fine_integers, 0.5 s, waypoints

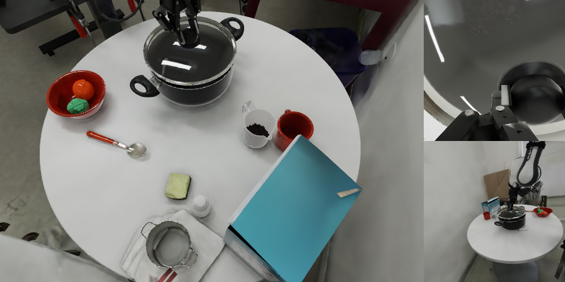R 587 53 184, 30 5 -95, -18 98 0, 45. Camera 1065 -239 674, -36 28 -89, 61 79 0
58710,5313,18440,-2510,28179,400,4500

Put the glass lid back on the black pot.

58630,5535,17678,-2498,28193,470,550
